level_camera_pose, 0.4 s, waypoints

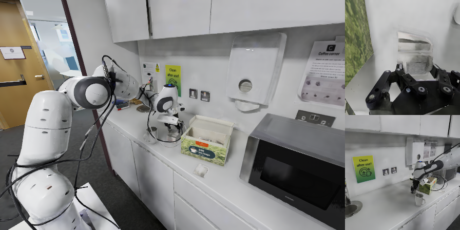R -3 538 881, 6 99 14, -90 0 44, 65. Camera 587, -1 42 91, 100 3 0
R499634470506599514410500544065

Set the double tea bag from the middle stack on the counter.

R505642480508599515411500545024
